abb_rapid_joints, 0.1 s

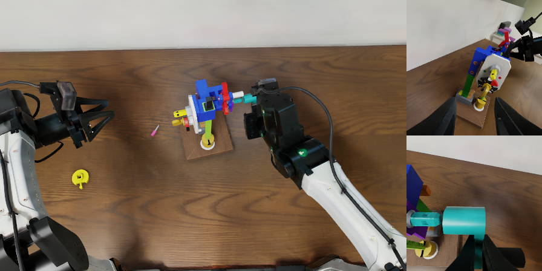R joints 25 83 64 -18 10 7, 407 -100 235, 79 16 -60, 21 -98 1, 7. L joints 25 98 87 -69 79 64, 368 246 314, 47 -86 -19, -83 -50 25, 35. Camera 50 42 932, 38 -1 -93, -3 -100 0
T_ROB_R: MoveAbsJ [24.9,83.5,64.0,-17.9,10.3,7.0], vmax, fine, tool0;
T_ROB_R: g_MoveTo 7.1;
T_ROB_L: MoveAbsJ [25.4,97.6,86.5,-68.8,79.4,64.5], vmax, fine, tool0;
T_ROB_L: g_MoveTo 34.7;

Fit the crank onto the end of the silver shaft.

T_ROB_R: MoveAbsJ [24.9,83.7,64.4,-18.1,10.4,7.1], vmax, fine, tool0;
T_ROB_R: g_MoveTo 0.0;
T_ROB_L: g_MoveTo 35.4;
